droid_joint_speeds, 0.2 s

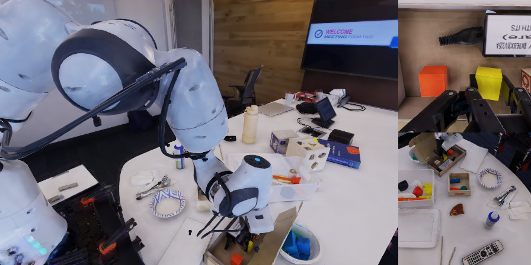R joints -43 57 8 -105 -26 161 67, 508 -314 31, 1 -1 -100, 99 15 0, 32. Camera 122 -526 670, 58 68 -46, 76 -65 -1

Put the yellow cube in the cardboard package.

[0.03, 0.00, -0.03, 0.00, 0.07, 0.01, -0.05, 1.00]
